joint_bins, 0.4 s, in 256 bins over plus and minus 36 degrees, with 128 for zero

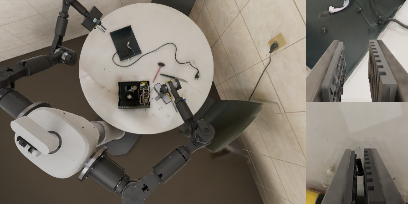R joints -10 74 -15 -74 86 70 -102, 492 -230 43, -1 0 -100, 32 95 0, 5. L joints -131 -89 78 -71 -41 111 80, 629 368 139, 5 -71 -71, -100 -7 -1, 15. Camera 298 -293 1338, 10 7 -99, 58 -81 0

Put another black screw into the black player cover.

129 128 128 127 129 130 128 0 128 128 128 128 128 128 128 47
